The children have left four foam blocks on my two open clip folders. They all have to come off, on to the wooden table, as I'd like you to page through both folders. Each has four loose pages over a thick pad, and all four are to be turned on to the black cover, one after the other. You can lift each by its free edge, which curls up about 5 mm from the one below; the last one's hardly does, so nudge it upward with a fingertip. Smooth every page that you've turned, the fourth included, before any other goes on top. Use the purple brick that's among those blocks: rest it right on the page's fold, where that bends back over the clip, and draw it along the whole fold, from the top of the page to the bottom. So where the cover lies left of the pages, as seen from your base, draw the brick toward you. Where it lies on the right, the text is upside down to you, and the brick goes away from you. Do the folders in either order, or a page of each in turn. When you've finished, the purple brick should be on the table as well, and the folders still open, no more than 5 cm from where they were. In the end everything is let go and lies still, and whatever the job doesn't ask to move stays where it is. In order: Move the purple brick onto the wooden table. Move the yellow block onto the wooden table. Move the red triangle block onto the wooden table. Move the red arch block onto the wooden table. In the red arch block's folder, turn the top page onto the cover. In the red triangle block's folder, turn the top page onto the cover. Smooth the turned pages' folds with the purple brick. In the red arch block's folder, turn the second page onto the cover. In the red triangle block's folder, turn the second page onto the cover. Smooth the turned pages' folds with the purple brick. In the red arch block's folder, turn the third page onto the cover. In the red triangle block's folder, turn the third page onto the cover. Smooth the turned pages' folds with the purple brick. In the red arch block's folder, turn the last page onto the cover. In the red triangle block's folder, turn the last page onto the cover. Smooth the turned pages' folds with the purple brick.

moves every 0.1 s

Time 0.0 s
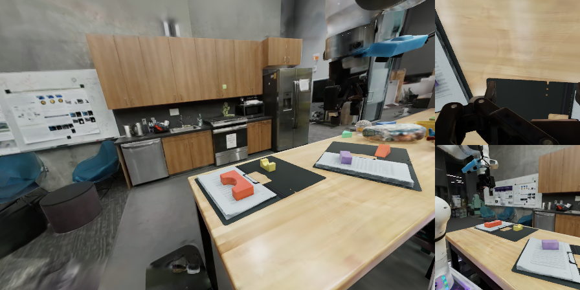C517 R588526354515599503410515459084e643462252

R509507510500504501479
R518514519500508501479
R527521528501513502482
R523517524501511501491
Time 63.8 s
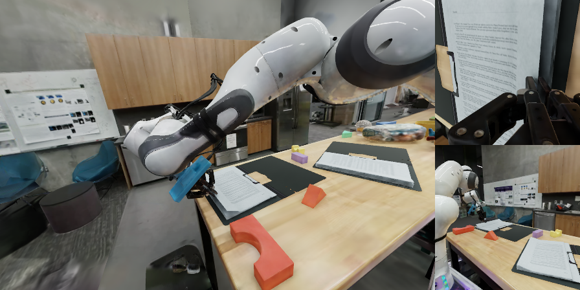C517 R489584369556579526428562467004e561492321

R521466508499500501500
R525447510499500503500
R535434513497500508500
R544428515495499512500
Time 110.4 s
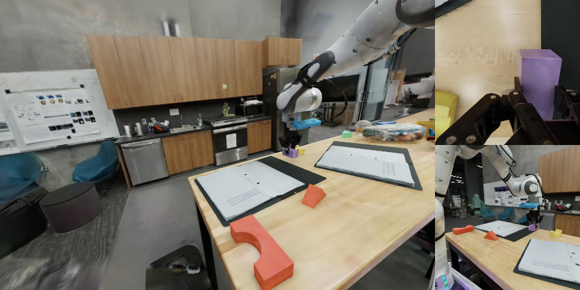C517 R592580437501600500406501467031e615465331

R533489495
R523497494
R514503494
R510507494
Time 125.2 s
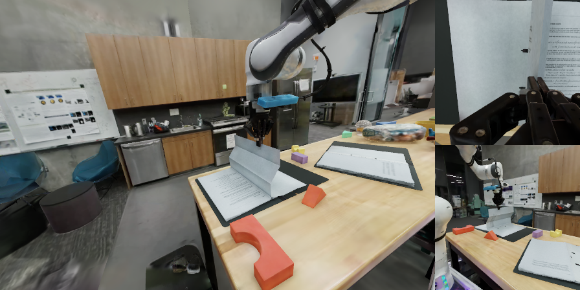C517 R536548388500600500409500458001e614453301

R499500503
R499501502
R500502502
R499502501
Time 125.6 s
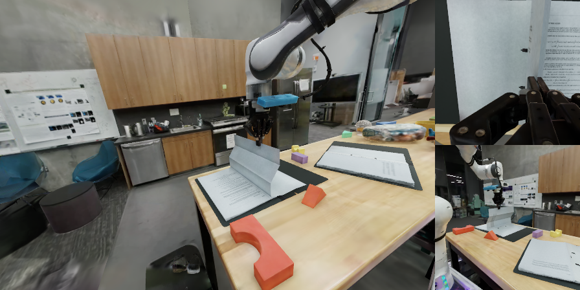C517 R536548388500600500409500458001e614453301

hold
hold
hold
R513506505498501505540
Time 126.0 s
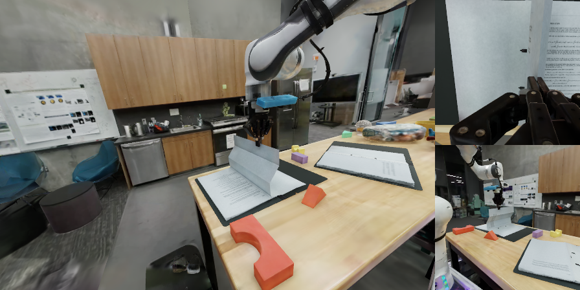C517 R536548389500600500409500458002e613453302

R525512511496501510540
R534516513494501513540
R542522512493501514533
R543524509493500515525
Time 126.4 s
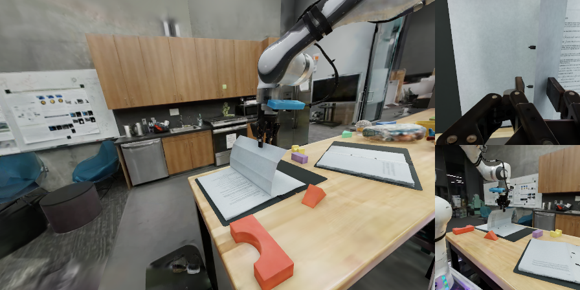C517 R544553395487599494409486460034e615453303

R541525507494500516516
R538528505494500515507
R535531504495500514500
R533535504495499513500
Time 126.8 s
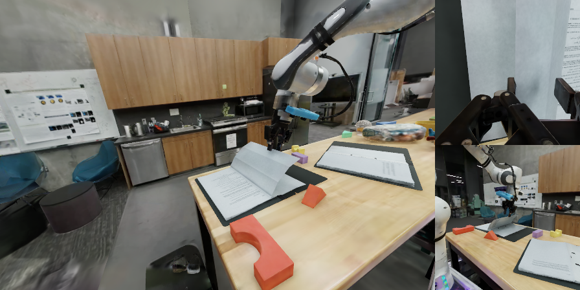C517 R555561400472595488413470462046e617454306

R522527501497499509500
R520529501497499507500
R518532501498500506500
R520537502497500507500
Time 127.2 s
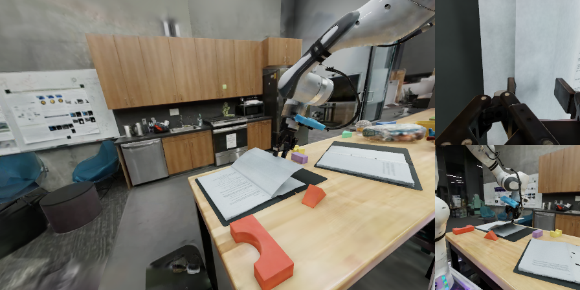C517 R562570402465593485415462463046e617455310

R517529500498500505500
R525520504499500503500
R532509508
R537502511
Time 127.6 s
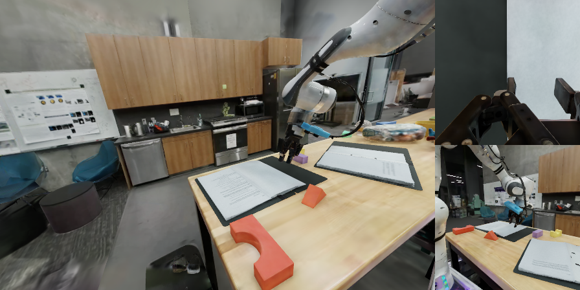C517 R570577405463592484416460464046e616456315

R532481507503499495500
R524462501506498488500
R525461491508496483500
R529465481510496481500
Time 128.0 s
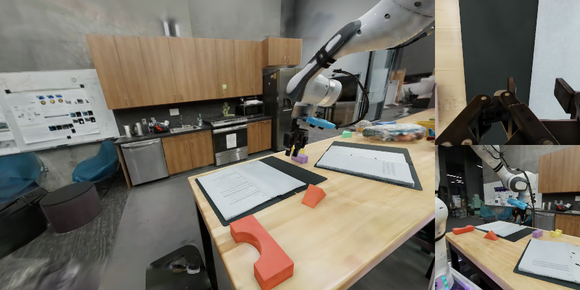C517 R579571410475596490413473458046e619455311

R539478474511496481500
R546492471511495481500
R537499473509497486500
R538502474510497486500
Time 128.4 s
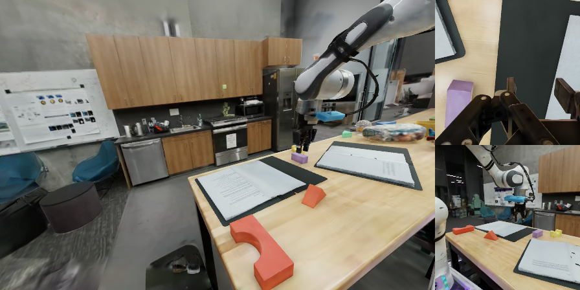C517 R590567406493600499414494450046e623453302

R542503476511497485500
R535502478509498488500
R537501477510497487500
R541500477512496485500
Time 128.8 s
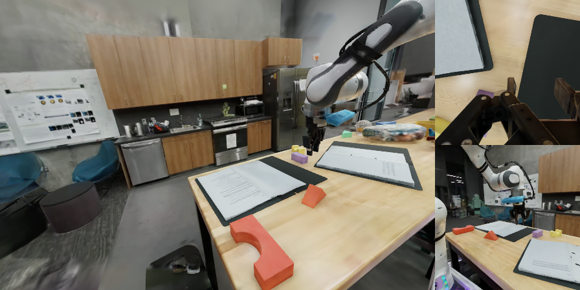C517 R601568404507599509417510446046e625452296

R534499479510497488500
R537500476511497487500
R541500476512496485500
R534500479510497488500
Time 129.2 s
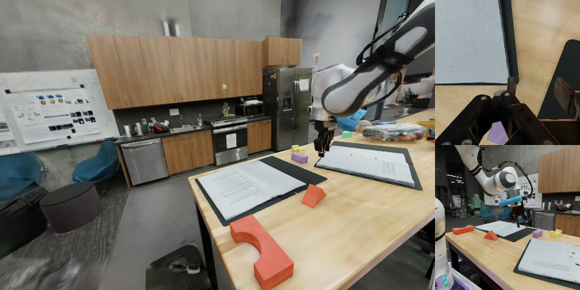C517 R611569401520596519423528443046e626451289

R537501477511497487500
R541500478512496485500
R534500480510497488500
R537501478511496487500
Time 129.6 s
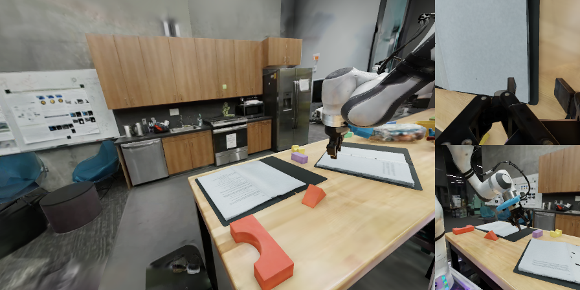C517 R622570399532590529431543442046e626452283

R540501478512495486500
R534501480511497488500
R530514481509498490500
R524522485508498492500
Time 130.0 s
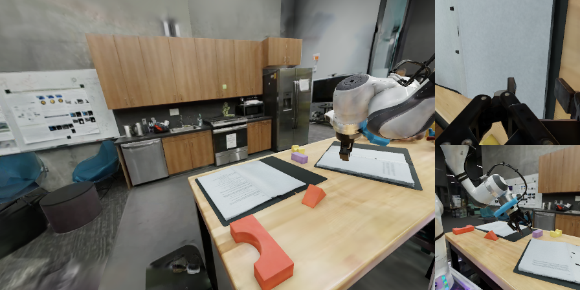C517 R632572396541582539440557444046e624452279

R522528488506499493500
R514524490504500497500
R508523493
R504521496
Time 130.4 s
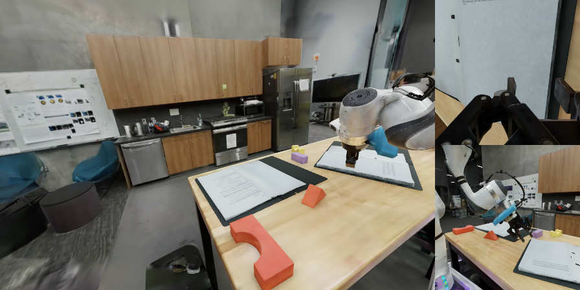C517 R636578394544579543443561445046e622452284

R503520498
R503518499
R502516500
R502514500
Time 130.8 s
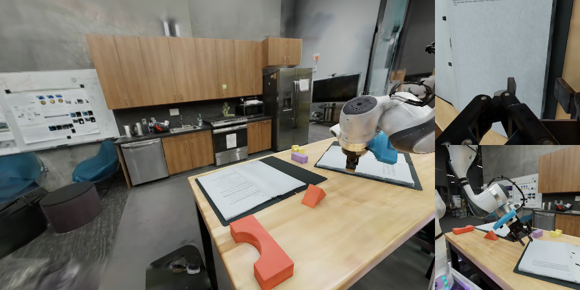C517 R637583394544579543444561445046e623451289

R501510500
R502506501
R504504502
R504502502
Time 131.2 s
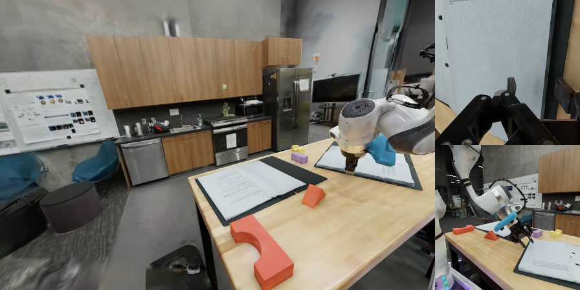C517 R638585395544579542443561445046e623452292

R505501501
R504501500
R504501499
R503501498
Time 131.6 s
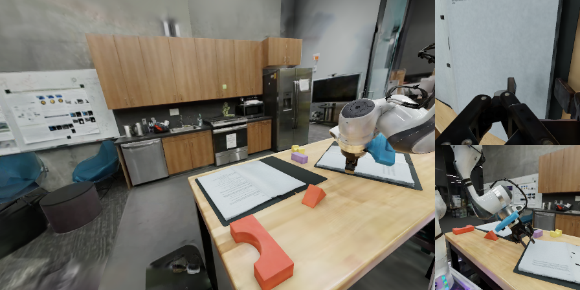C517 R638585396544579543444562445046e623452293

R502501498
R501501497
R501501497
R501501497
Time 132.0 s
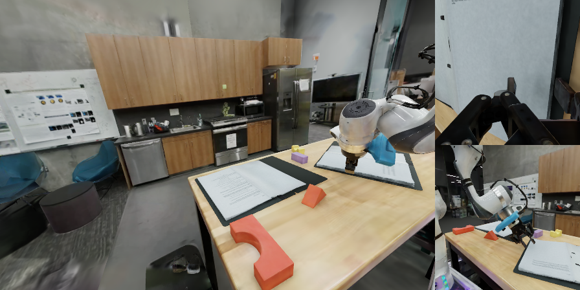C517 R639585397544579543443562446046e623452294

R501501497
R500501497
R499500497
R499500497
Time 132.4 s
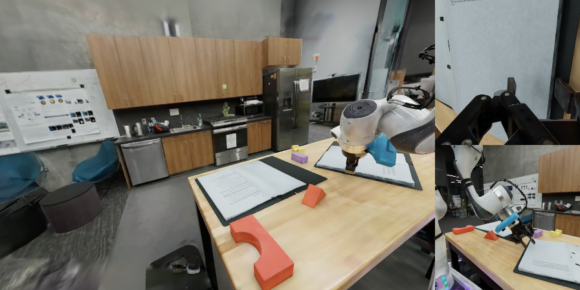C517 R639586396544579543443562446046e623452294

R500500497
R500499498
hold
R501498500
R501498500
R501498500
R501498500
R501498500
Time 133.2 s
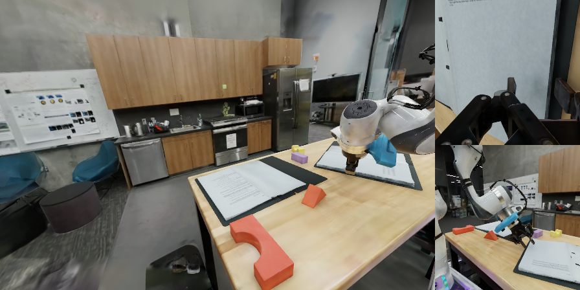C517 R639586396544579543443562446046e623452294

hold
hold
hold
R501499500499500499460
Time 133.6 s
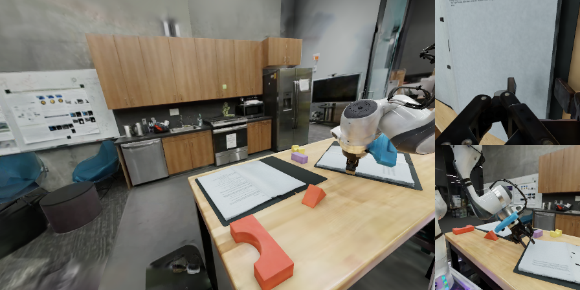C517 R639585396544579543443562446044e623452293

R501499500499500499460
R503495503499500499460
R506492505499500499467
R509488507499500499476
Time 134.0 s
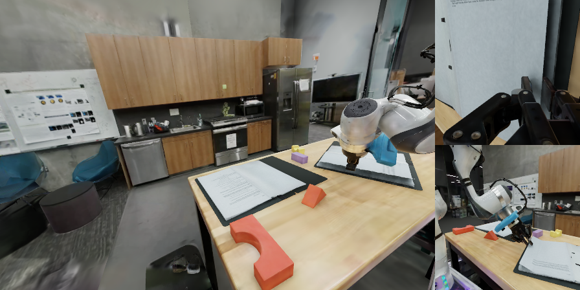C517 R639585396544579543442562447010e623452292

R511486510499499499486
R513467513498499501494
R514451514496499503500
R518441518493499507500
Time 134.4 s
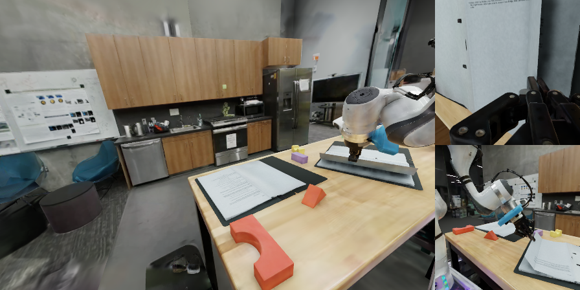C517 R643576399543581541440559446001e623451287

R523433524491498509500
R530437530488498511500
R534446534484497514499
R532463535482497514499
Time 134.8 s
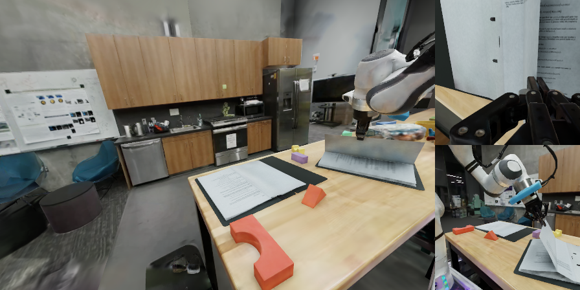C517 R653555407531589534434546441001e627452279

R531476537482498514499
R527486536483498512499
R527494539483498512499
R527498540483498511499
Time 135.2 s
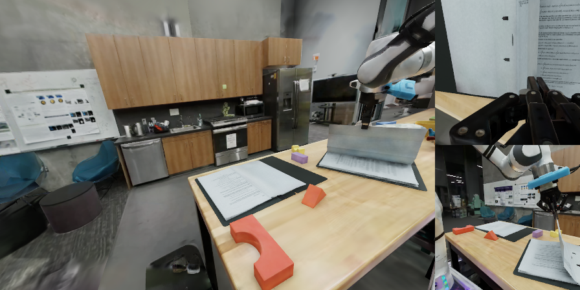C517 R662547415517596522429528436001e631452288

R527500540483498511499
R519503533487498507499
R516505530488497506499
R513507526489497505499
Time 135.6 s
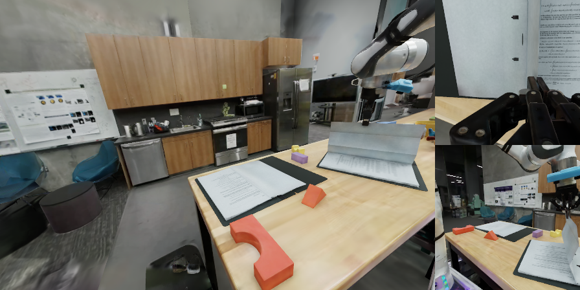C517 R669546422509599513427515434001e631453302

R512506524490497505499
R511506522491498505499
R509506520492498504499
R507507518492498503499
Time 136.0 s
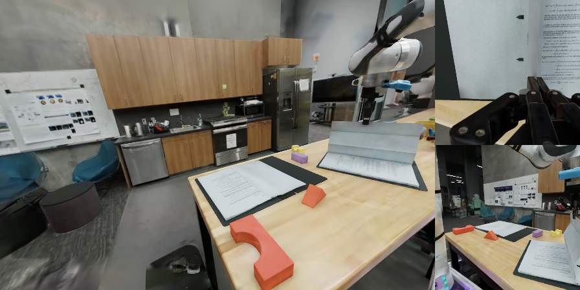C517 R673546426504600508426508433001e631455311

R505507516493498503499
R504507515493498503499
R504506514494498503499
R503506514494498503499
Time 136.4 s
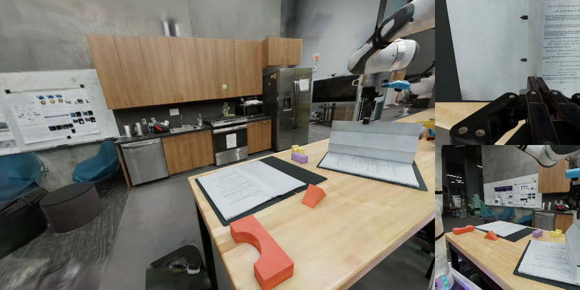C517 R676546429502600505426505433001e631457316

R501506512495498503499
R499507510495498502499
R497507508496498501499
R496507507496498501499
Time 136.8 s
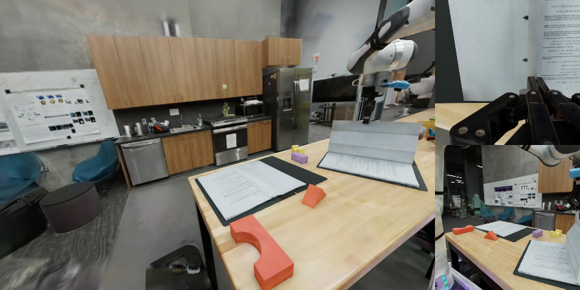C517 R677546430501600504426503433001e631458319

R495507506496498501499
R495506506496498501499
R496506506497498501499
R496505506
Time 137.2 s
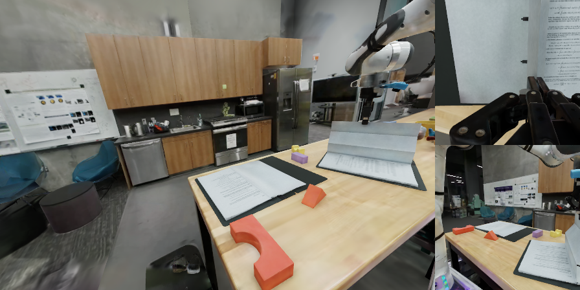C517 R676548431500600501427501432001e631459321

R497502504
R498500502
R498498500
R498497499
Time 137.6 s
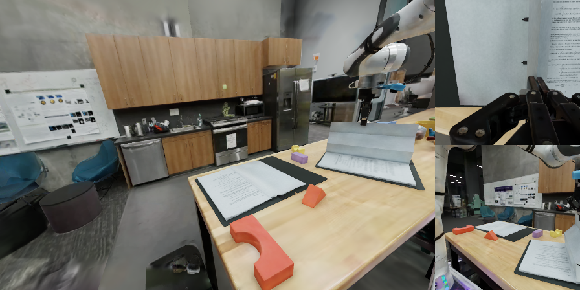C517 R676548432500600500428500431001e631460323

R498498499
R498499498
R498499498
R498499498
R499499498
R499499498
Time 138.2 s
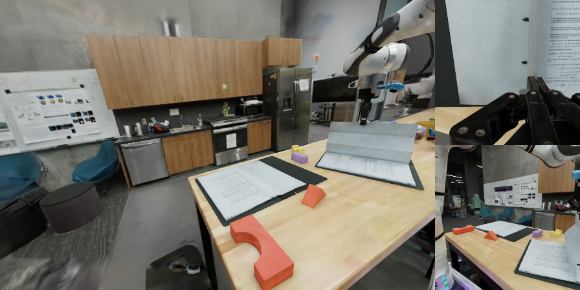C517 R676548432500600500428500431001e631460323

R499499498
R499500498
R499500498
R511508503500500500540
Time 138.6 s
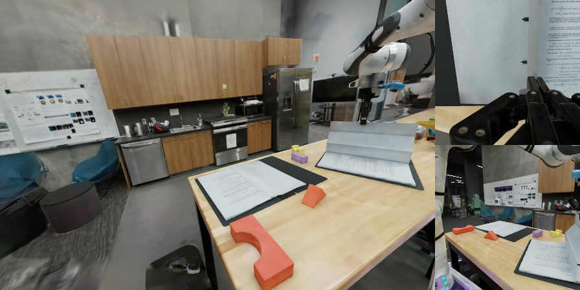C517 R676548432500600500428500431002e631460323

R524514509500499500540
R536521515500499500540
R536520516500499499533
R541524521500499498524
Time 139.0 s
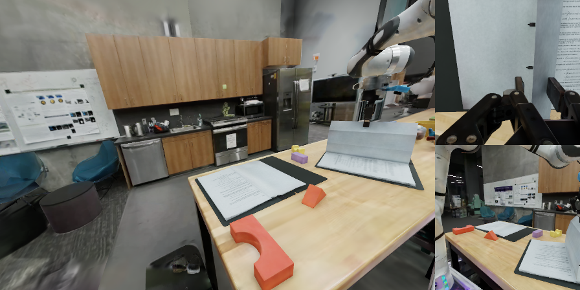C517 R681551432498600500428498431034e632462326

R543527524500499497516
R547529526500499497507
R540525523
R540528521
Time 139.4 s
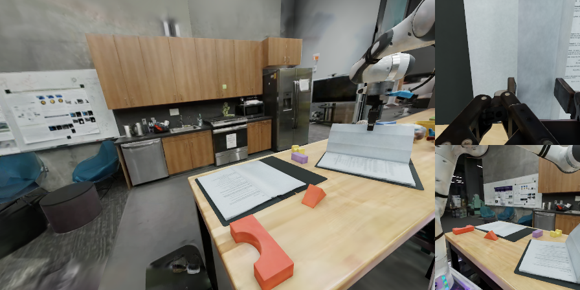C517 R690558436498600499428498431045e634467334

R541531520
R544535520
R537529518
R537534516
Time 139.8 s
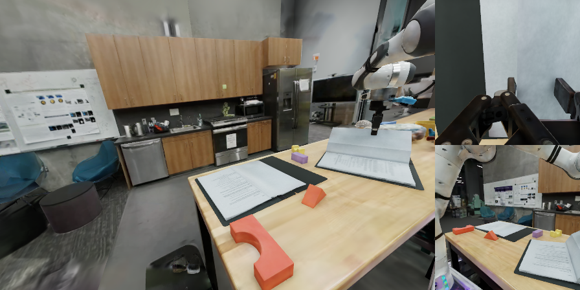C517 R699565438499600499428498431045e637472340

R536537515
R537542515
R532535513
R536529520
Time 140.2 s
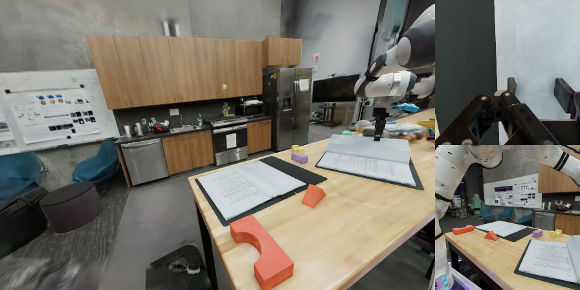C517 R706574439499600499428498431045e641478345

R540522528
R544518535
R535495530
R525473524
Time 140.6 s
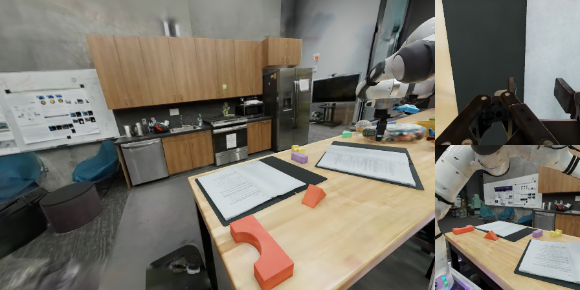C517 R715575446500600500428500431045e646485350

R500472515500501500500
R480479508500503500500
R465492500499505500500
R470501495498505500500
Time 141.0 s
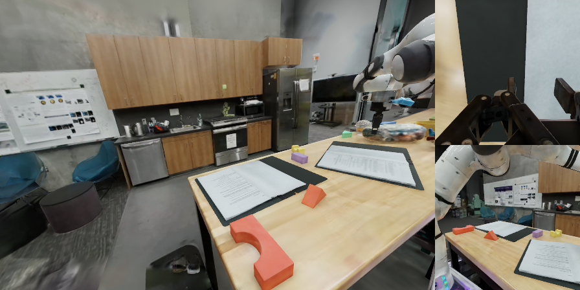C517 R709567450499600502428501431045e645484350

R467506490498506500500
R467508487498507499500
R464509486499507498500
R473508488499506498500
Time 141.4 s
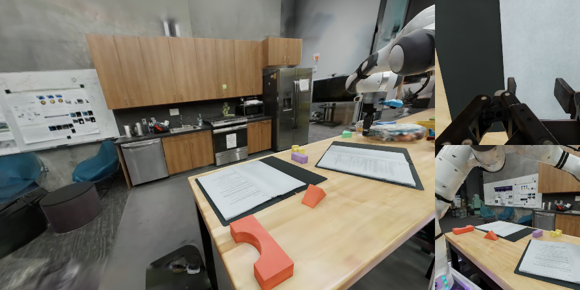C517 R697568449498600501425499434045e640480347

R470507487499506497500
R468507487500507497500
R463507487500508497500
R472506488500506497500
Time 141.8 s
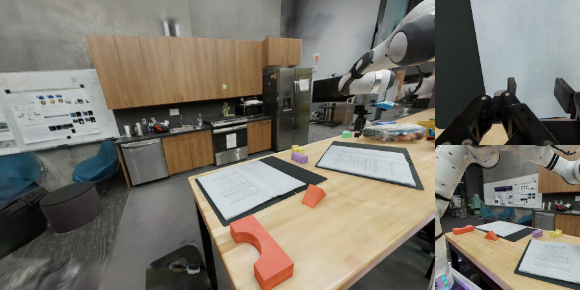C517 R686569448497600500422498437045e635475344

R470506488500506497500
R469506488500506497500
R464507488500507497500
R473506490500506497500
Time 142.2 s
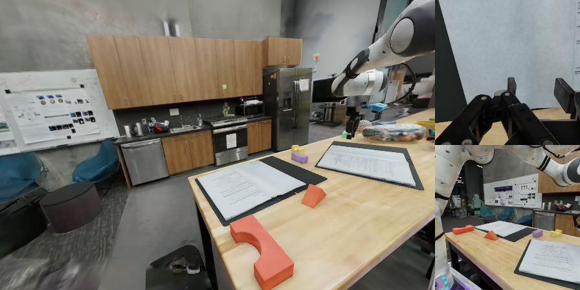C517 R674570446497600500419498441045e630471340

R470506491500506497500
R469506491501507497500
R464506491501507497500
R473505492501506497500
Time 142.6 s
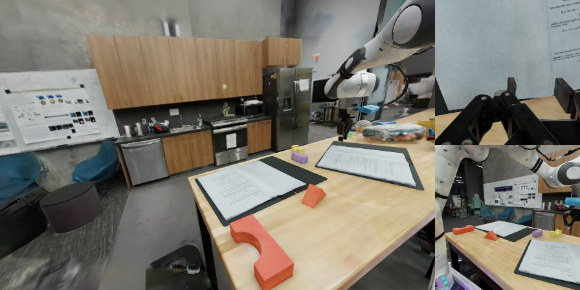C517 R663571444497600500417497445045e627468337

R471505492501506497500
R469505492501506497500
R464505491501507497500
R473504493501505497500
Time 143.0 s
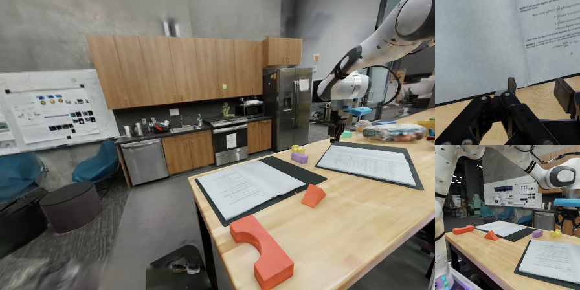C517 R651572443497600500414497448045e624466334

R471504493501506496500
R470505493501506496500
R464505493501507496500
R473505495501506497500
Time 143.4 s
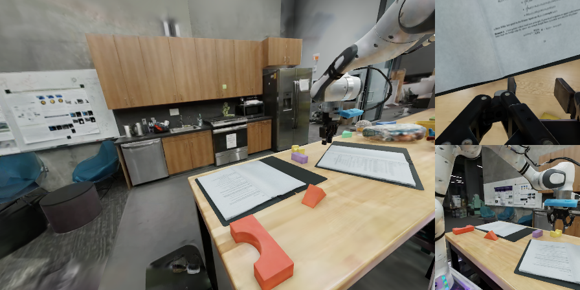C517 R639573441497600499412497452045e622464332

R472504495501506497500
R471504495501506497500
R466505494501507497500
R474504496502505497500
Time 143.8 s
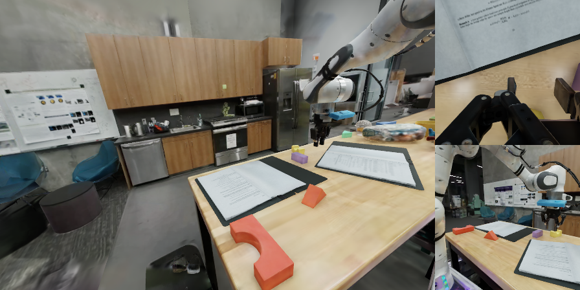C517 R628574439497600499410497456045e619463330

R472504496502505496500
R470505496502506496500
R467505495501507497500
R473504497501506497500
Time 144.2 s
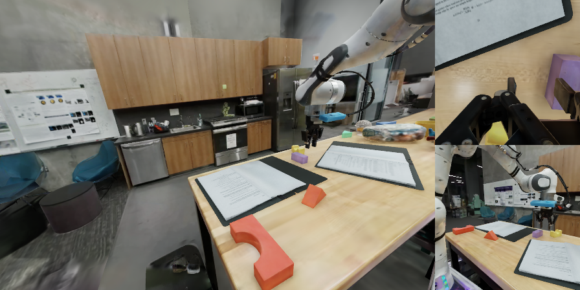C517 R616575438497600499408497460045e617463329

R478504498502505497500
R483503499502505497500
R486503499502505497500
R488503499502504497500
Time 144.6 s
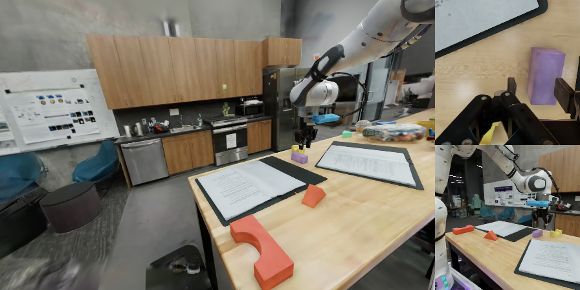C517 R608575437497600499407497463045e615463328

R490503500502504496500
R493503500502503496500
R495503500502503497500
R496502501502503497500
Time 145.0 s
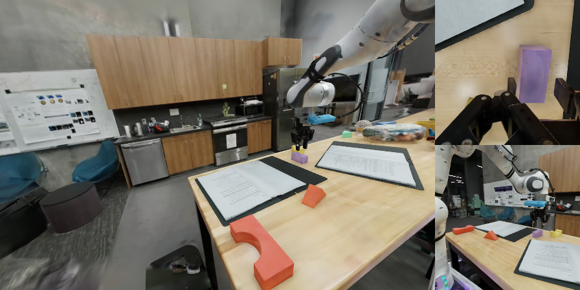C517 R604576436498600499407497464045e614463328

R497502501502503497500
R496502501502503497500
R498502501502502497500
R501502502502502497500
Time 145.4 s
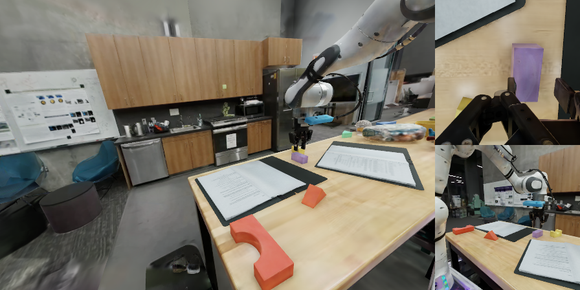C517 R602576436497600499406497465045e614463328

R504502502502502497500
R506502503502502497500
R506502503502502497500
R506502503502502497500
